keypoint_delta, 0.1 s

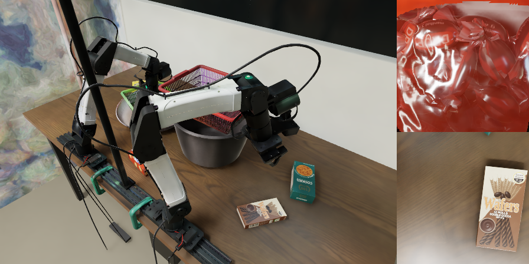R 201 503 522, 33 92 19, 35 7 -94, 88. L -224 698 1054, -11 98 15, 84 2 54, 69. Camera 759, 1 64 77, 100 -1 0

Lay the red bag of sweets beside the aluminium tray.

R501507494503506492499497481 L497506503505502499498501494
